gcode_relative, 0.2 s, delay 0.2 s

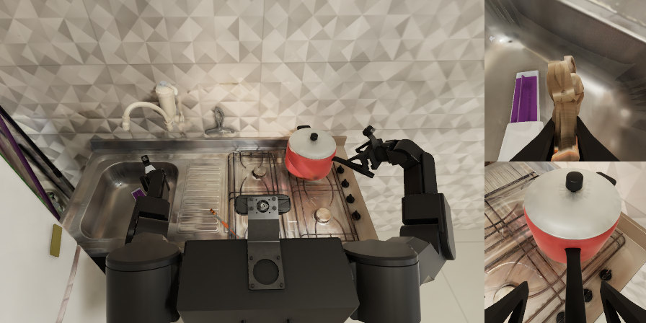R 542 -375 353, 51 59 -63, 76 -65 1, 68. L 621 418 123, 53 34 -77, 53 -85 -1, 18. Camera -188 34 1092, 69 0 -72, -1 -100 0

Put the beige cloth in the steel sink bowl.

T1 G91 G1 X2.2 Y-3.9 Z0.2 A0.0 B-0.2 C1.0 S69.6
T2 G91 G1 X0.5 Y0.6 Z-6.1 A-0.3 B0.6 C0.1 S0.0
